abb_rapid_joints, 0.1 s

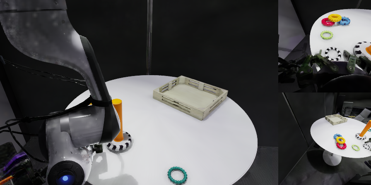R joints -11 31 -9 -149 99 119 4, 385 30 15, 41 72 -56, 87 -50 -1, 81. Camera 187 -481 528, 61 63 -48, 72 -69 -1
MoveAbsJ [-10.6,31.1,-9.4,-148.8,99.4,119.0,3.6], vmax, fine, tool0;
g_MoveTo 81.0;

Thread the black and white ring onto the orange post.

MoveAbsJ [-10.2,35.0,-8.7,-146.3,101.5,119.7,2.0], vmax, fine, tool0;
g_MoveTo 68.6;
